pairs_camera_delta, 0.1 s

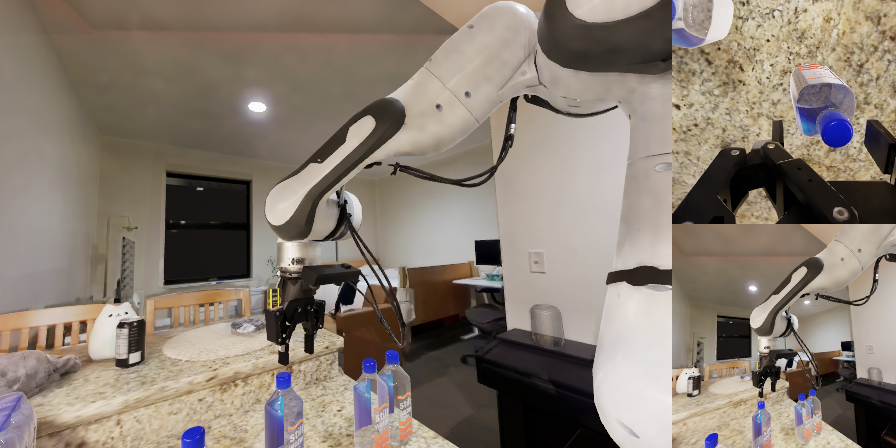R -77 255 528, 0 100 -8, -62 -6 -78, 63. Camera 421, -3 -100 9

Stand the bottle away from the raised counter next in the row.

position x=-16 y=+4 z=-5 rotation rx=-0.5 ry=-0.2 rz=-2.0 grip=-1
